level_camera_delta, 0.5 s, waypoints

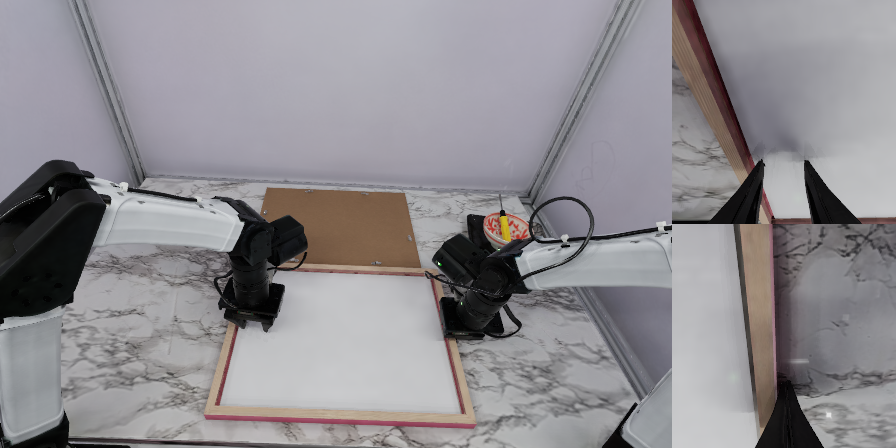R 264 627 413, 1 98 19, 100 0 -1, 0. L -125 609 411, -4 100 0, 99 4 -12, 41. Camera 640, 3 65 76, 100 -4 0

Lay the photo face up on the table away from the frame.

R500503499499500499500 L499509502500500501501
